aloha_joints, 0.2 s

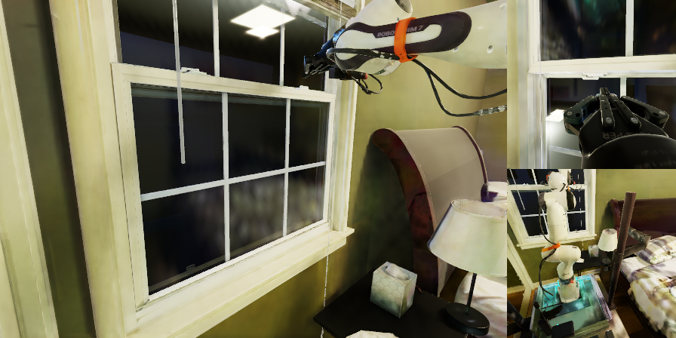R joints -17 11 4 -74 2 157 -3, 780 -184 843, 92 -20 -33, 21 98 0, 0. Camera 218 551 684, 74 -65 -20, -66 -75 1
[-0.302, 0.191, 0.073, -1.291, 0.028, 2.739, -0.049, 0.00]

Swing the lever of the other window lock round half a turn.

[-0.319, 0.256, 0.062, -1.216, 0.029, 2.746, -0.053, 0.00]
